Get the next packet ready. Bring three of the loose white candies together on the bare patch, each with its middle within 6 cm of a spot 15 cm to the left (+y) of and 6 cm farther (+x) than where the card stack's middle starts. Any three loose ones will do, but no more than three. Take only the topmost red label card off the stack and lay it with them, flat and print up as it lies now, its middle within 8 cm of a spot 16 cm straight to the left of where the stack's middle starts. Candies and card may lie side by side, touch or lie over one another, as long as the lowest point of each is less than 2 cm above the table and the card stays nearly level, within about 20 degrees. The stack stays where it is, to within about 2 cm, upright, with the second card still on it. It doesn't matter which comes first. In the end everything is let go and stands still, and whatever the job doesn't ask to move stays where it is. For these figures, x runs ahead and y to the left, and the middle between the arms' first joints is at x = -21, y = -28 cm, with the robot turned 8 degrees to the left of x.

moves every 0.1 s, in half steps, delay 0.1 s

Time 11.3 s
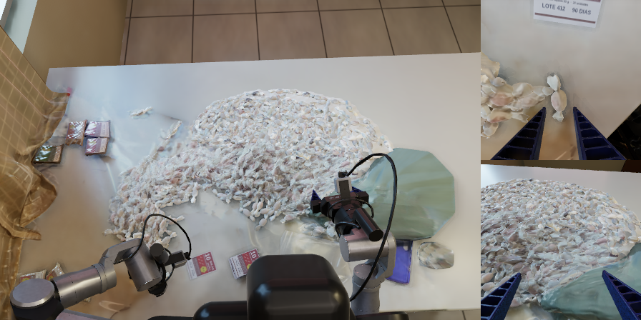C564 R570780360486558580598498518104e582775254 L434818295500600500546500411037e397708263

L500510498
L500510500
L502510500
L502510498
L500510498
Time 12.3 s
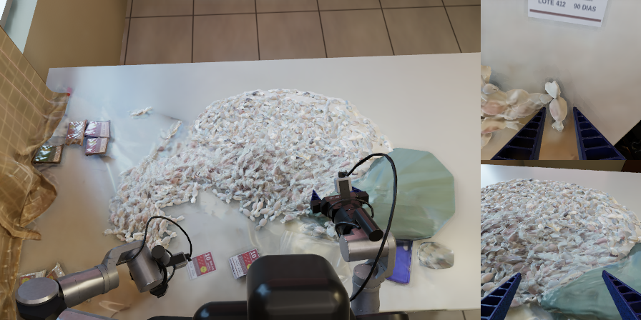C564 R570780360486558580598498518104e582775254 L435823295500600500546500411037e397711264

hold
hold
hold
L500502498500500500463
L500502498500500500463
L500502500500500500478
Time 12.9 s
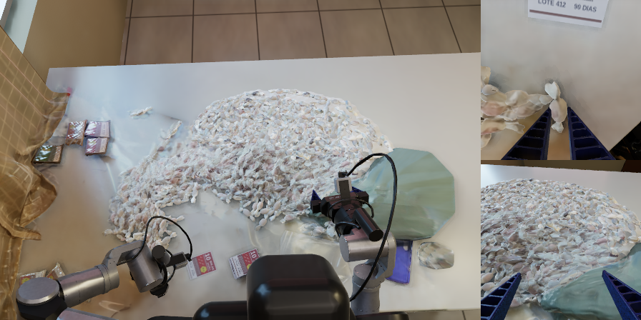C564 R570780360486558580598498518104e582775254 L435823295500600500546500411016e397711264

L500500500500500500485
L500500500500500500485
L500500500500500500485
L502484502
L506466505
L524442537502480500490
L545430564502460500490
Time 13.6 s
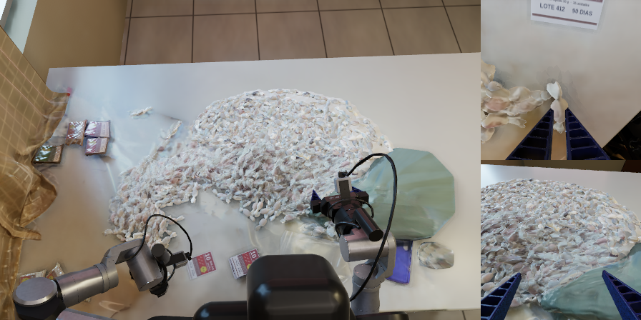C564 R570780360486558580598498518104e582775254 L436817296499600498552499415016e398711266

L559446585504448500490
L556468587502438500490
L557488585502434500490
L555496585502432500490
L559516585500434500490
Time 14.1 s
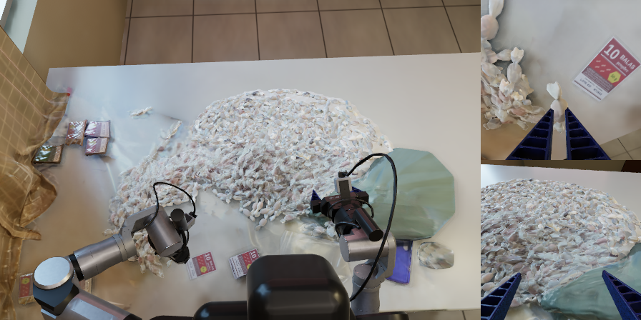C564 R570780360486558580598498518104e582775254 L451810317500600499590500457016e406719280

L560530591502434500490e566570560
L546548570502458500490e560564543
L529558548500480500490
L510546521498492500490
L501526510
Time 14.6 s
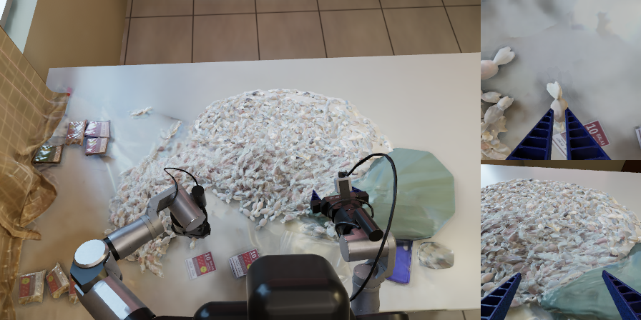C564 R570780360486558580598498518104e582775254 L462821332501600500599499488016e418732290

L498510504
hold
hold
hold
L498500500502500502517
L498500500502500502517
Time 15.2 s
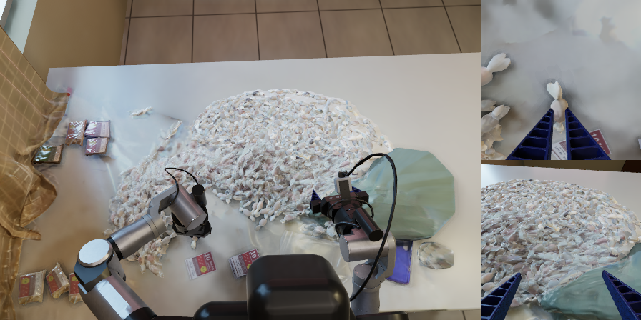C564 R570780360486558580598498518104e582775254 L462822332500600500599500488024e419732291

L504484498500500500513
L506468501
L538444520502484500505
L567432534500470500505
L595444549502454498500
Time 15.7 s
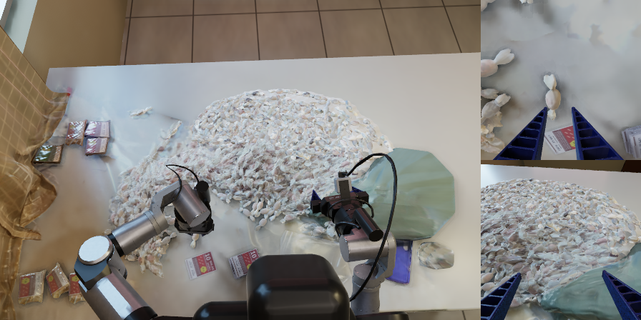C564 R570780360486558580598498518104e582775254 L469813334500600499600500499036e424731295

L601462554502438500500
L605482552502434500500
L601492554502434500500
L597506549500440500500
L597514551502446500500
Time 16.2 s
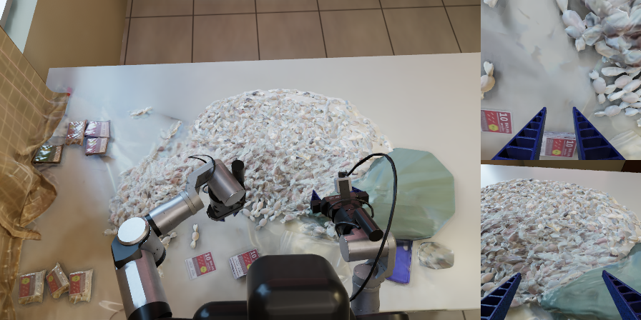C564 R570780360486558580598498518104e582775254 L496809347501600500584500554036e445732305

L570516538502464502500
L541512525500482502500
L513508514500490502500
L501502506
L498500504
